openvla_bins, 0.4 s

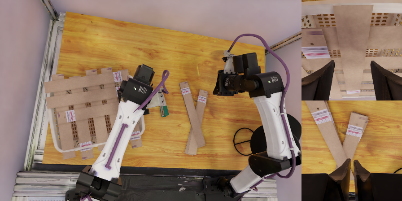R 285 -39 748, -18 -9 98, 98 -1 18, 4. L -108 20 684, -15 15 98, 19 97 -12, 56. Camera 827, 19 -13 -97

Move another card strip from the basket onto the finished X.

128 128 128 128 128 128 13 127 129 137 128 128 128 171
